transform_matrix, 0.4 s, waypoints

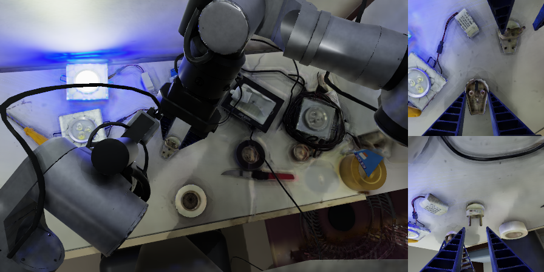R 258 -52 48, -33 28 -90, -63 -77 0, 36. L 224 53 33, 26 -12 -96, -68 -73 -9, 36. Camera 135 6 623, 20 -20 -96, -17 -97 17
right matrix: 0.697 -0.634 -0.334 0.258 -0.570 -0.773 0.278 -0.052 -0.434 -0.003 -0.901 0.048; gripper: 0.036
left matrix: 0.685 -0.682 0.256 0.224 -0.679 -0.725 -0.117 0.053 0.265 -0.094 -0.960 0.033; gripper: 0.036

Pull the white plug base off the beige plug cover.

right matrix: 0.693 -0.637 -0.338 0.258 -0.572 -0.771 0.281 -0.052 -0.439 -0.001 -0.898 0.052; gripper: 0.037
left matrix: 0.619 -0.670 0.411 0.223 -0.592 -0.741 -0.317 0.049 0.517 -0.047 -0.855 0.023; gripper: 0.000
